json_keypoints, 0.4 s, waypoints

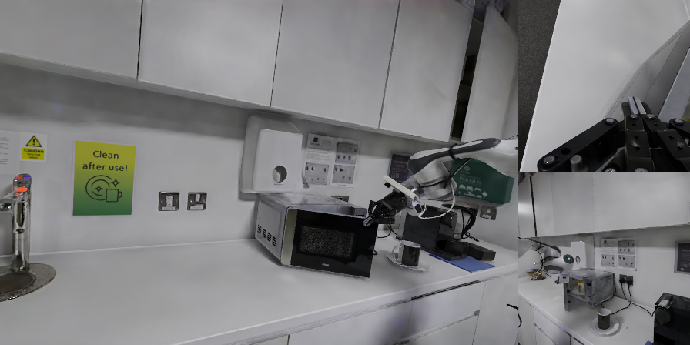R 492 109 244, 27 72 -64, 93 -1 38, 0. Camera -121 960 484, 86 -49 -10, -48 -87 12
{"arm": {"points": [459.4, 22.7, 320.9, 482.6, 108.8, 240.0, 501.1, 108.6, 247.5]}}

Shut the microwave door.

{"arm": {"points": [487.4, -15.9, 302.9, 538.0, 70.5, 235.9, 554.6, 67.4, 247.6]}}
